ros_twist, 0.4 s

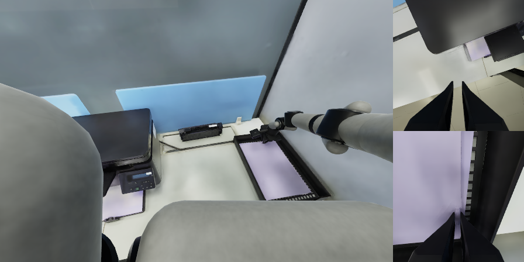R 571 -323 26, 9 2 -100, 98 16 9, 8. L 189 569 333, 25 -3 -97, -15 -99 -1, 14. Base. Camera 66 59 637, 69 0 -72, 0 -100 0

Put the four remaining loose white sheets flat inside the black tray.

right_twist: {linear: {x: 0.013, y: 0.000, z: 0.011}, angular: {x: 0.02, y: -0.04, z: -0.03}}
right_gripper: {position: 0.023}
left_twist: {linear: {x: 0.000, y: 0.000, z: 0.000}, angular: {x: 0.00, y: 0.00, z: 0.00}}
left_gripper: {position: 0.014}
cmd_vel: {linear: {x: 0.000, y: 0.000}, angular: {z: 0.000}}
